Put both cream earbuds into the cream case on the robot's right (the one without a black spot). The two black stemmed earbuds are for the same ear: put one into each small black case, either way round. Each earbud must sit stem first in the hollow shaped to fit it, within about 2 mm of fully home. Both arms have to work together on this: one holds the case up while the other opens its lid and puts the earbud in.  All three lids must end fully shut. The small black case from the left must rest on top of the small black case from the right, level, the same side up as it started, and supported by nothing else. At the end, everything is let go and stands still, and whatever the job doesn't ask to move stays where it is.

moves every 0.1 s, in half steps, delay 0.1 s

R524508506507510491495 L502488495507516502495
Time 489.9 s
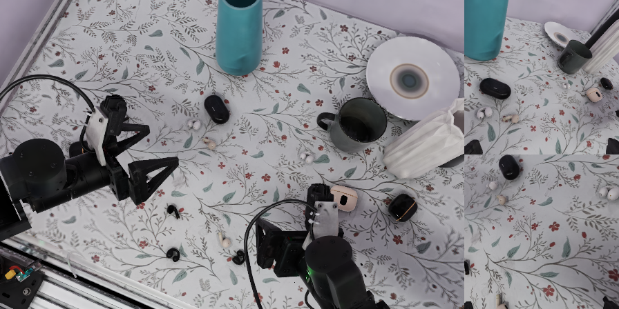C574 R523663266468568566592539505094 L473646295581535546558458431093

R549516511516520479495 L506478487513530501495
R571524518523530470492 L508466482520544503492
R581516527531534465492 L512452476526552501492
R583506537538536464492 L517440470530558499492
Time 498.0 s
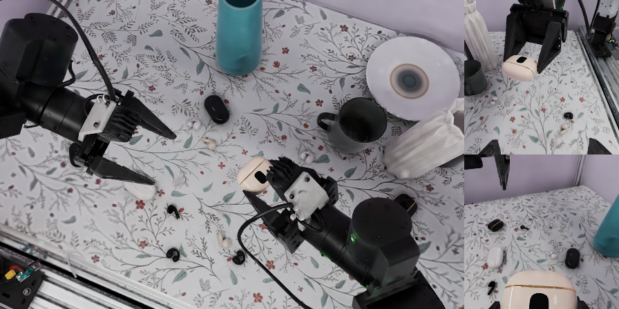C574 R509630278429535561564498577054 L478623282586537464462500408065

R426462468496438500500
R446474469496452500500 L521500492
R465488469496468500500 L537500486
R482506470494480500500 L547500484
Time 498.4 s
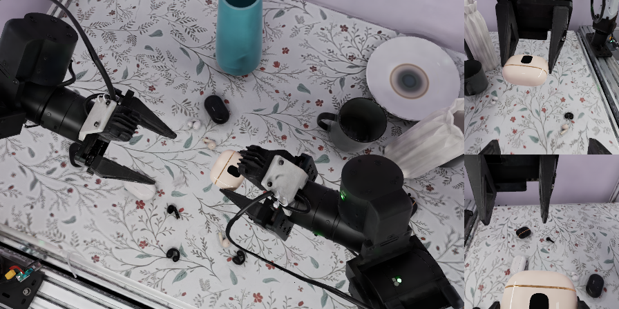C574 R500624278417535543545497589054 L479623282586537465462500408065

R489510476494486500500 L538500488
R489504483496490501500 L532496494
R491504486496492501500 L529492498
R492502490496494501500 L530490495
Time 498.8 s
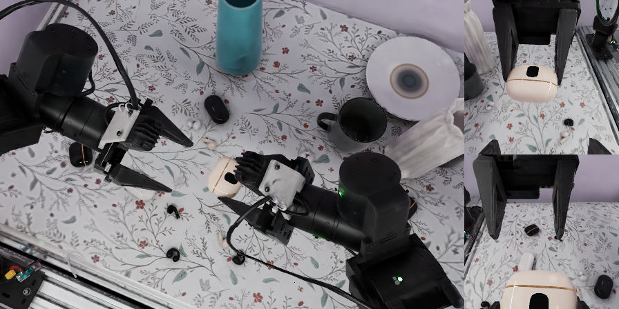C574 R500625276415536538541499591054 L484624279585538464461499408065

R493502492 L528490494
R494500496 L526488496
R495496498 L525484497
R496496500 L526482496501498497500
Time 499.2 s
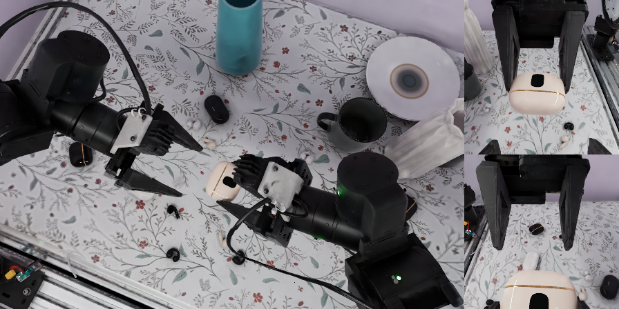C574 R499625275414537536538501592054 L488626278585538464462498408065

R498496501 L525482497
R499496503 L519482499
L513484499
L509484501
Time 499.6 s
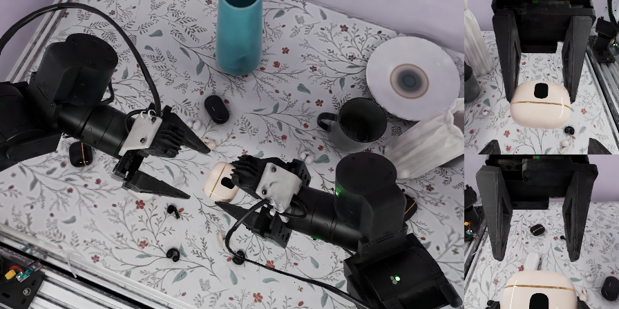C574 R499625274414536535538500592054 L490625277585539464462497408065

L509484501
L508484499
L508484499
L506486500
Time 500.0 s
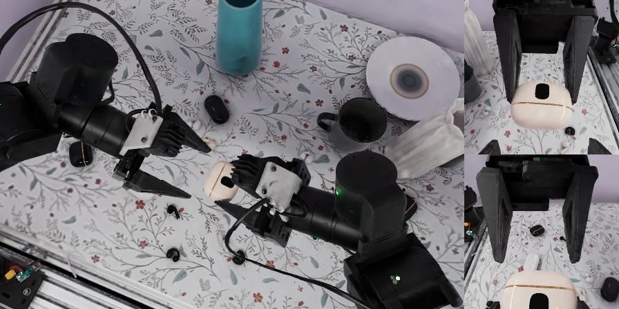C574 R499625275414536535538500592054 L490625278585538464462498407065

L504490500
L503496501
hold
hold
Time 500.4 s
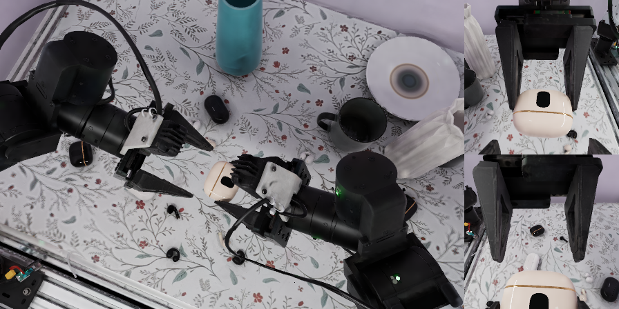C574 R499625275414536535538500592054 L491623278586538465462499407065

hold
L506504498500502500500
L511506496501504502500
L516508496501506502500
L518508495501508502500
L513510495501508502500
L510512492501508504500
